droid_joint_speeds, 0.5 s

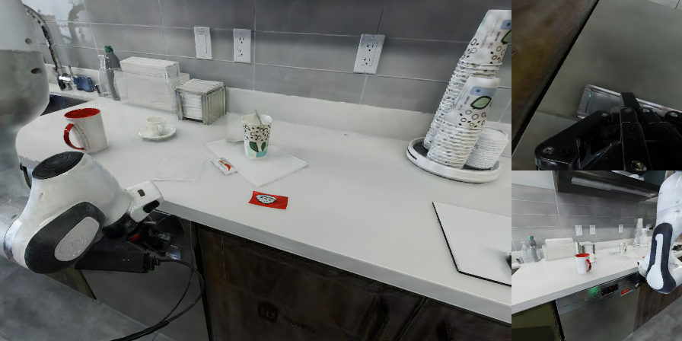R joints -5 38 -7 -148 -10 209 -16, 470 -84 -157, 36 -6 -93, -24 96 -16, 1. Camera 164 -463 361, 78 32 -53, 40 -92 3

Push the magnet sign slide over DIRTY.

[0.01, 0.00, -0.01, 0.02, -0.02, -0.02, 0.02, 1.00]
